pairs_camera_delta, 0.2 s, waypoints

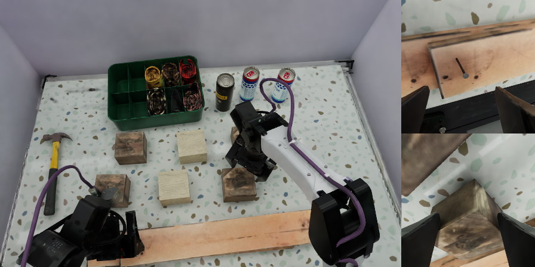R 134 108 866, 10 34 93, 83 49 -27, 71. L -189 286 749, 29 17 94, 95 -18 -26, 81. Camera 872, -1 -47 -88

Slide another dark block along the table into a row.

R: position x=+21 y=-37 z=-39 rotation rx=+3.1 ry=-6.8 rz=-5.8 grip=-1 | L: position x=+0 y=+0 z=+0 rotation rx=+0.1 ry=+0.1 rz=+0.0
